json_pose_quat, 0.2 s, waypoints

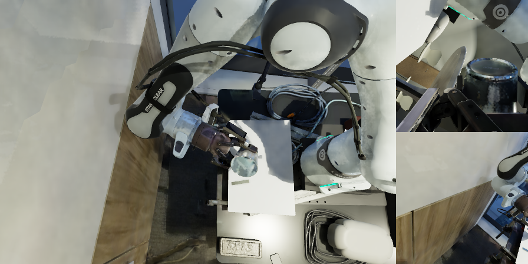R 260 28 174, -92 40 4, -20 -54 82, 62. Camera 391 173 838, 2 -30 -95, -100 -8 0
{"arm": {"position": [0.260, 0.028, 0.174], "rotation": [0.195, 0.539, -0.437, -0.693], "gripper": 0.062}}

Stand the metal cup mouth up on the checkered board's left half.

{"arm": {"position": [0.258, 0.076, 0.162], "rotation": [0.036, 0.596, -0.318, -0.736], "gripper": 0.021}}
